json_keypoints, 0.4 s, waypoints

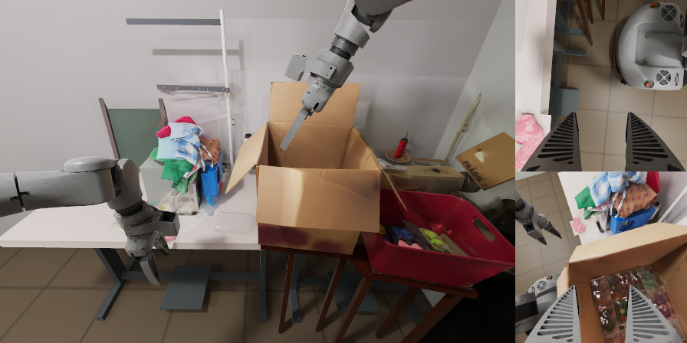R 611 -80 416, 12 38 -92, 93 -38 -4, 85. L 437 307 77, 1 -6 -100, -100 -5 -1, 85. Base. Camera 49 28 662, 84 -3 -54, -3 -100 1
{"right": {"points": [596.8, -125.7, 526.2, 562.0, -59.7, 418.4, 659.6, -99.4, 414.1]}, "left": {"points": [435.6, 313.3, 196.9, 384.7, 304.0, 76.5, 489.8, 309.4, 77.7]}, "base": [0.0, 0.0, 0.000]}

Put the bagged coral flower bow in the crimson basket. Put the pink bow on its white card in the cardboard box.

{"right": {"points": [596.9, -125.7, 526.2, 562.2, -59.9, 418.3, 659.4, -99.4, 414.1]}, "left": {"points": [435.8, 313.2, 197.1, 385.0, 303.7, 76.9, 489.4, 309.3, 77.8]}, "base": [19.9, 0.9, 0.012]}
